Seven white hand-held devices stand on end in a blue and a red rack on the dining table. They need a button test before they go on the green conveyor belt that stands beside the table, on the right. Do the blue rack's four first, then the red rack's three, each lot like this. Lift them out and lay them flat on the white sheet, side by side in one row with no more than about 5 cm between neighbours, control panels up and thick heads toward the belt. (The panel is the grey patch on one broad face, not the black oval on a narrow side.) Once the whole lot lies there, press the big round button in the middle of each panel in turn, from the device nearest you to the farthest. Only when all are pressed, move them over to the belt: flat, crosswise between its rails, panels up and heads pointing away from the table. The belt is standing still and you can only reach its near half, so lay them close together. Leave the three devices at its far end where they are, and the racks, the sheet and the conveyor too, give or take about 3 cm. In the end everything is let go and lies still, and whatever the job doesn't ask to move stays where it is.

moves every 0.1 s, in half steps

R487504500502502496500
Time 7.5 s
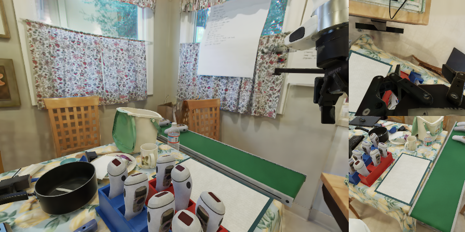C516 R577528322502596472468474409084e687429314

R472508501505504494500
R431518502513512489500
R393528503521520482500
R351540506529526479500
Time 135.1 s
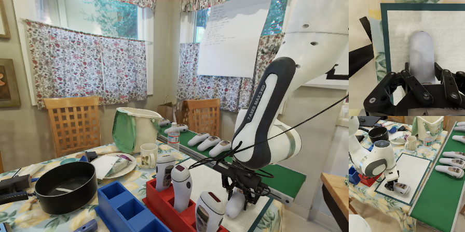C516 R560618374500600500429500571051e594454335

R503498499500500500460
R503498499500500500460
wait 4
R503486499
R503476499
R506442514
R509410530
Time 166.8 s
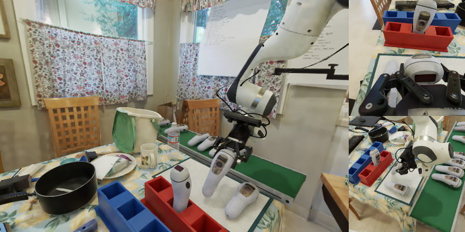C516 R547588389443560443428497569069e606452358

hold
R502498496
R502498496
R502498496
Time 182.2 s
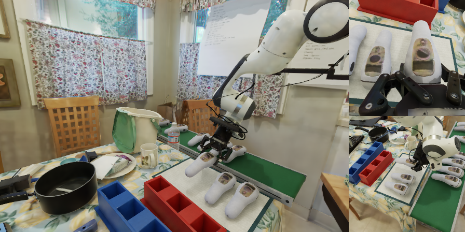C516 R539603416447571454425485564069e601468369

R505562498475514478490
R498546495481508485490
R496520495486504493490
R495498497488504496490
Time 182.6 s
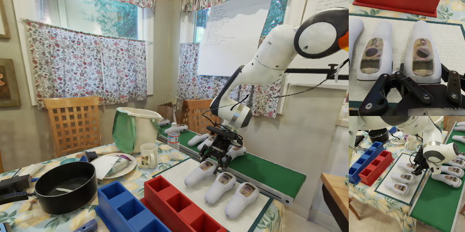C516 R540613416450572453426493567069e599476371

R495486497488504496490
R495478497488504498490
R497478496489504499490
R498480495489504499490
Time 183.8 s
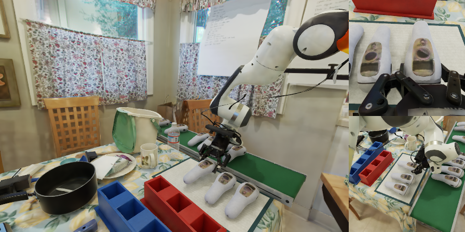C516 R539611416449570450428497569069e599476372

R502496496
R502498496
R501498494
R503500495
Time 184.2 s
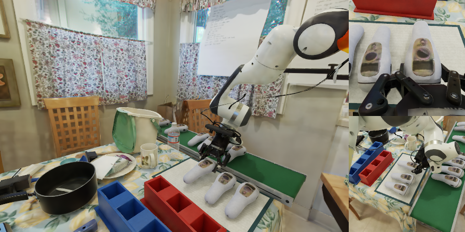C516 R539611416450571450427497569069e599476372

R503500495
hold
hold
hold
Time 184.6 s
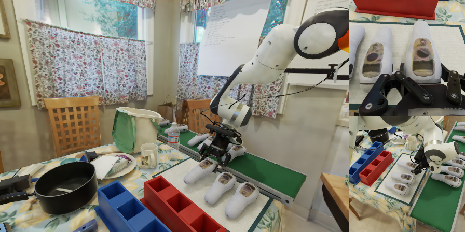C516 R539611416450571450427497569069e599476372

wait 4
R498514504
R498526504501498498490
R500536504
R499544506502496496490
R496542507
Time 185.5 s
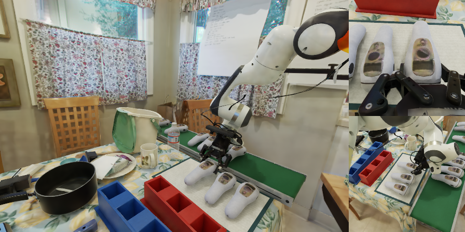C516 R540612415450571450427498569069e599476372

R494538511
R492532511
R492526511
R492524511504498497515
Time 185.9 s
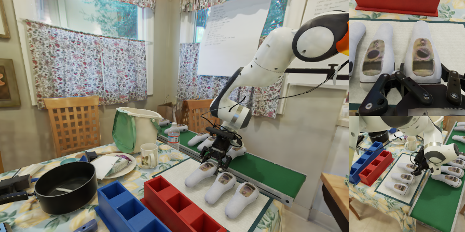C516 R540614415451571450427498568069e598478372

R492522511504498497515
R493522510503498499515
R495518506501498498509
R498516504
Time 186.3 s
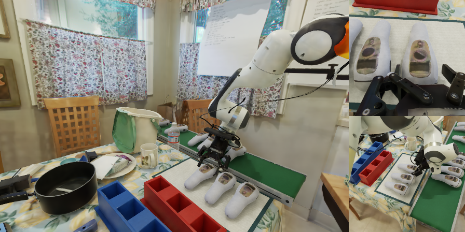C516 R539615416452572450426497567084e598480372

R502512501
R502506501
hold
R500496500
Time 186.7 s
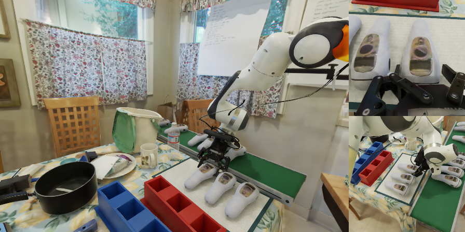C516 R539617416453572450426498567084e598481373

R500494500
R500494500
R501494498
R513478509
R525462517
R523452516
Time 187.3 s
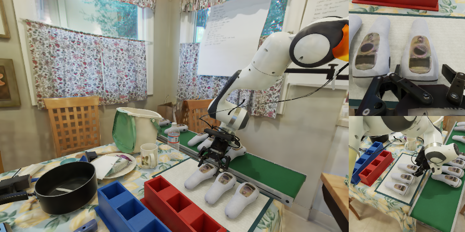C516 R540616418453573450426498567084e598480373

R519442512
R514418498
R512398486
R524388463492498498500
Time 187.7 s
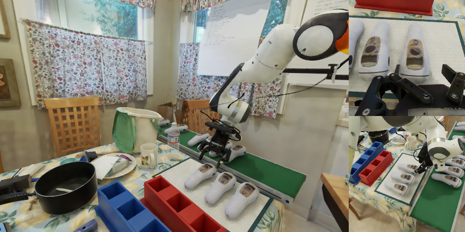C516 R541608421453573451426497567084e600475372

R539386443489498494500
R565404405485496485500
R585420375484494478500
R603434346493496469460
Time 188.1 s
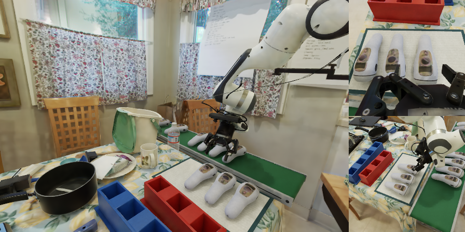C516 R548596412460574446425507565083e603463366

R613438331503496463460
R614438329526500459460
R613436331543502457460e601330336
R597450352563504456460
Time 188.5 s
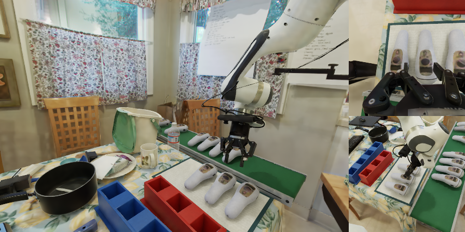C516 R562592394480588458426515566050e607446349

R584464370574506457460
R563502404571506467460
R549538433561504473463
R543552466539504482472
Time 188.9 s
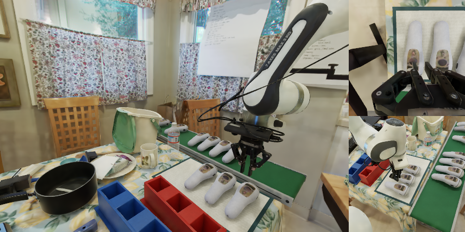C516 R567592380496600493429502570015e613436331

R539554494523504487481
R533538510511504492490
R527522514505504496500
R518510509
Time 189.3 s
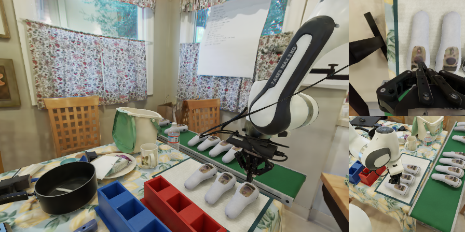C516 R571597380501600501429500570000e609439328

R512504504
R510502503
R508502502
R509502500
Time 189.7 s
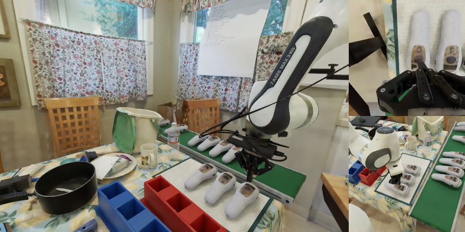C516 R571597380500600501430500572000e608439328

R509502500
R507502499
R507502499
R505502498
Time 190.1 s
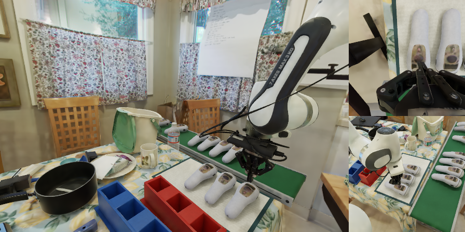C516 R571598381500600500431500572000e608439328

R505500498
hold
hold
hold
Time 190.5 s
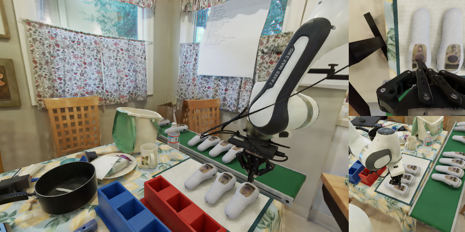C516 R572598381501600500430500572000e608439328

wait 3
R496508498
R496518500
R496528500
R493538501
R491544504
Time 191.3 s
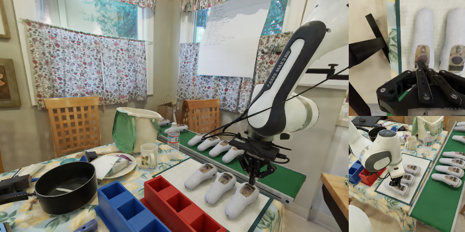C516 R573600379500600498430502572000e607440329

R488546510
R490544511
R493542510
R494534508
